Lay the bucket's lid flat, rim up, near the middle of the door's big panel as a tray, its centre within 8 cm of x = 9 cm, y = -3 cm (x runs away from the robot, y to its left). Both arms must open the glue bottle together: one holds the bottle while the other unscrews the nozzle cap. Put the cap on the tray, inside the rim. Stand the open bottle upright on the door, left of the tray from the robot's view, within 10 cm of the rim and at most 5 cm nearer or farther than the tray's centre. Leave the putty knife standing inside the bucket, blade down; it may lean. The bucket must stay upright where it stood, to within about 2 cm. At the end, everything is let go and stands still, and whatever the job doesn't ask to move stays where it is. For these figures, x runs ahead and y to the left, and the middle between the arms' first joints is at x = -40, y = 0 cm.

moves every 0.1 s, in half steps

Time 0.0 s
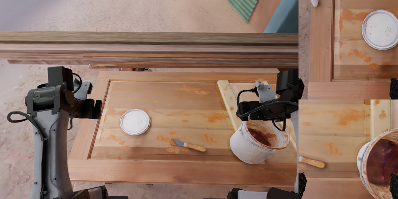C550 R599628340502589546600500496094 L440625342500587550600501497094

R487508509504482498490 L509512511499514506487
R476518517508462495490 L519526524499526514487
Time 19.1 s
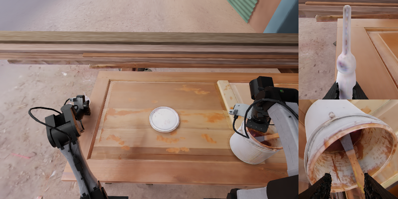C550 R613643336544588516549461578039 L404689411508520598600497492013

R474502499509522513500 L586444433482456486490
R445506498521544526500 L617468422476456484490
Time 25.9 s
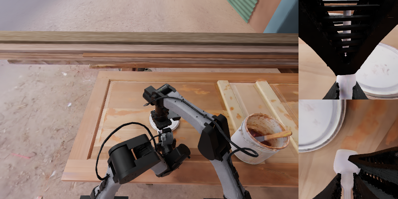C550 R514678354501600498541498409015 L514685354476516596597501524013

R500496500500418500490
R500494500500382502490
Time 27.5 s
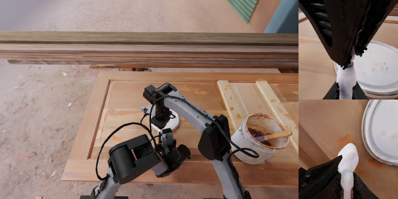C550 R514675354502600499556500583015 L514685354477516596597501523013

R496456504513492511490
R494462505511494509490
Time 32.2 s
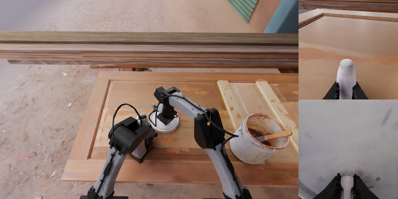C550 R525701375501600500573499569015 L485696380473516595596501527013

R501504494 L510504499500508498490
R501504494 L506504497
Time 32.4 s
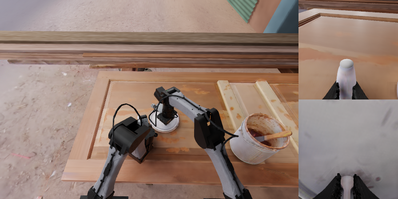C550 R525701375501600500573499569015 L485696380475516596597501525013

R501504494 L502504496
R502504496 L500504496
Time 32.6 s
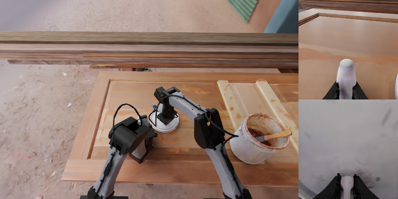C550 R525701375501600500573499569015 L486696380476516596597500524013

R502504496 L498504496
R499502494 L496504496
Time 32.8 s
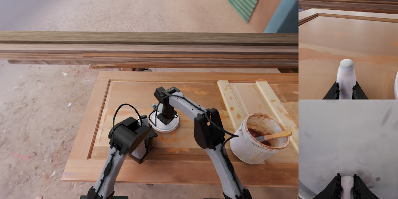C550 R525701375501600500573499569015 L486696380477516596597500524013

R502504496 L496504498
R502504496 L496504498
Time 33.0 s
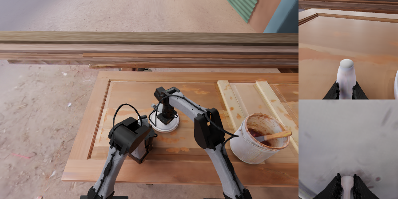C550 R525701375501600500573499569015 L486696380477516596597500523013

R502502496 L496504498
R502502496 L496504498
R502502496 L496504498
R502502496 L498504498
R502504496 L498504498
R500502496 L498504498
R502502496 L496504498
R502502496 L498504498
R502502496 L498504498
R500502496 L498504498
R502504496498498498520 L498504498498498500529
R502502496498498498520 L498504498498500500529
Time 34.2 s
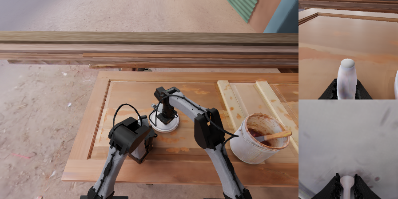C550 R525701375501600500573499568025 L486697380477517596597501523029

R499502494498498498516 L498502500500500500521
R495502490 L500494504
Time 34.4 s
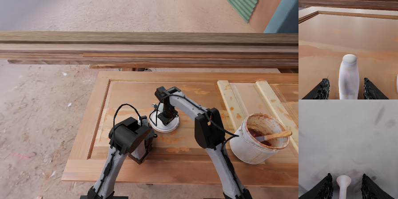C550 R526701375501600500573499568033 L486697379477517596597501523040

R497504492 L502494504
R499502494 L502494502
R499502494 L502494502
R499502494 L502494504
R503496488494500499500 L499494494500498500500
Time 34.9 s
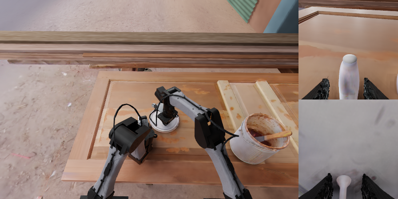C550 R526701375501600500573499568033 L486697379477517596597501524040

R506488481492500497500 L496496484496494504500
R506468483494500497500 L490498459485492514500
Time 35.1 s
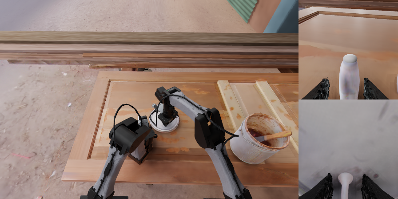C550 R526701374502600497573500568033 L486697379476517596597501524040

R503448492 L485498433472488525500
R503418494504498502500 L500456418473494527500
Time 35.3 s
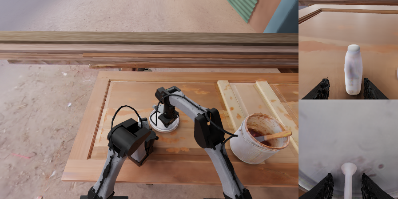C550 R527699372504600494573501568033 L486697374475522594597508524040

R502390498511498505500 L511418414478498524500
R509376485511500505500 L518394440497500508500
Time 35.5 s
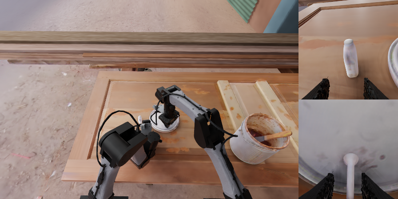C550 R528699370505599491573502568033 L488694368475526593597515521040

R510352481515500507500 L516394464508498497500
R505352493519500510500 L500440482506494497500
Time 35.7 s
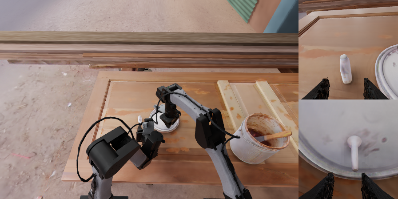C550 R530693367507599489573503568033 L491683365478524595597513519040

R498362504523500512500 L491472489502492500500
R495394511523498512500 L489478493502492498500
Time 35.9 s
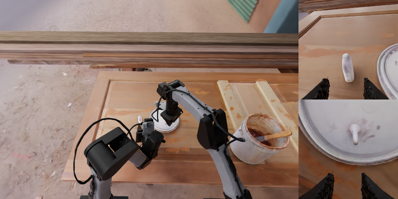C550 R530687367505599490573502568033 L491684364477525594597516520040

R495420511519500510500 L491474495506492495500
R495430513519500508500 L494470497507494493500
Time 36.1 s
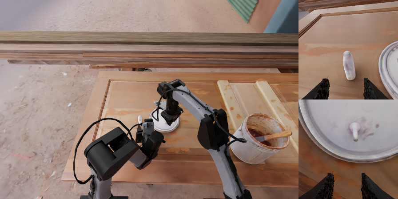C550 R530686366505599491573502568033 L490684364476525594597517520040

R495432513519500508500 L496466498509494493500
R493432515519500510500 L496470498507494493500
